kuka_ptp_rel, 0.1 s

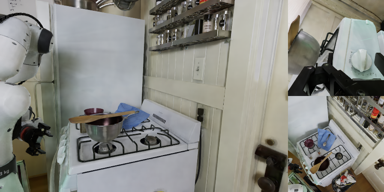R joints 49 34 28 -138 -39 77 68, 171 134 -1, 34 -94 -9, -44 -7 -90, 71. Camera 62 -640 340, 64 75 -16, 76 -65 4

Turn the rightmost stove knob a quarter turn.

PTP_REL {A1 -0.13, A2 0.00, A3 0.12, A4 -0.03, A5 -0.04, A6 0.01, A7 0.05}
GRIP(70.4)
